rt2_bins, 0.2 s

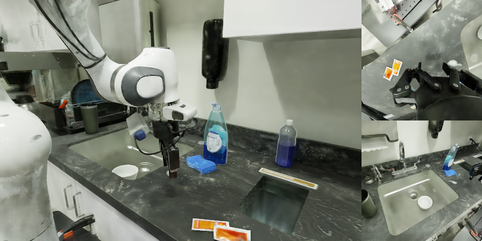R 347 -102 85, 7 -2 -100, 62 78 3, 72. Camera -107 -454 405, 79 54 -28, 56 -83 -1

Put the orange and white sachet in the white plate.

0 118 85 120 130 130 102 48
